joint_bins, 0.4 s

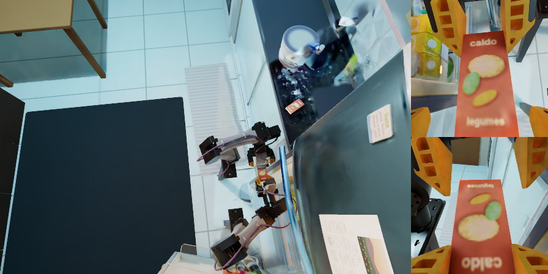R joints 27 55 20 4 -59 -33, 149 45 62, -1 97 -26, 100 3 9, 41. L joints 13 57 54 -86 40 106, 148 116 87, 16 -62 -77, -98 0 -20, 77. Camera -166 -89 1248, 4 31 -95, 99 -11 0

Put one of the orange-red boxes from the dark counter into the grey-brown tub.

128 128 128 128 128 128 86 129 132 124 120 129 125 212
